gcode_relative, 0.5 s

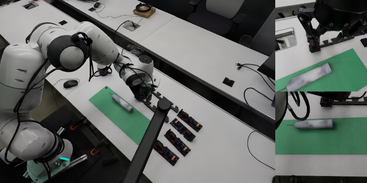R 587 -84 97, -1 -3 -100, -34 -94 3, 70. Camera 145 -435 977, 41 39 -82, 69 -73 0

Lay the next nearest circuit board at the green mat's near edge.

G91 G1 X-31.5 Y-52.7 Z0.0 A-1.4 B-2.0 C-14.3 S69.5
